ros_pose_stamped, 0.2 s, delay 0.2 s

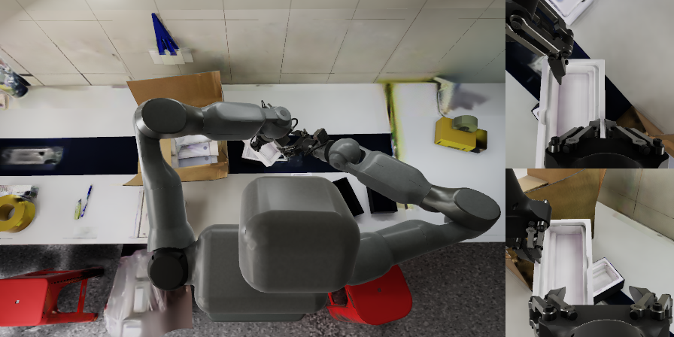R 470 -113 252, 47 54 -69, 74 -67 -2, 89. L 439 0 244, 11 15 -98, -75 66 2, 8. Camera -14 20 1291, 33 0 -94, -1 -100 0
right_pose: {position: {x: 0.4703, y: -0.1128, z: 0.2520}, orientation: {x: -0.843, y: -0.369, z: -0.354, w: 0.166}}
right_gripper: {position: 0.0894}
left_pose: {position: {x: 0.4390, y: -0.0001, z: 0.2441}, orientation: {x: -0.409, y: 0.908, z: 0.048, w: 0.082}}
left_gripper: {position: 0.0081}

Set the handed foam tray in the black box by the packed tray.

right_pose: {position: {x: 0.4649, y: -0.1043, z: 0.2487}, orientation: {x: -0.841, y: -0.377, z: -0.351, w: 0.166}}
left_pose: {position: {x: 0.4391, y: -0.0001, z: 0.2442}, orientation: {x: -0.409, y: 0.907, z: 0.048, w: 0.082}}
left_gripper: {position: 0.0000}
